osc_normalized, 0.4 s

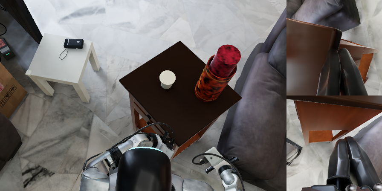R 171 -266 789, 73 11 -67, 51 -74 43, 0. L 212 -99 744, 19 -73 -66, -68 39 -62, 0. Camera -31 7 1780, 40 2 -92, 5 -100 0

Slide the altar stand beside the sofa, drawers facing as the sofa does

[0.000, 0.000, 0.000, 0.000, 0.000, 0.000, 1.00, 0.009, -0.117, 0.000, 0.020, -0.035, -0.108, 1.00]
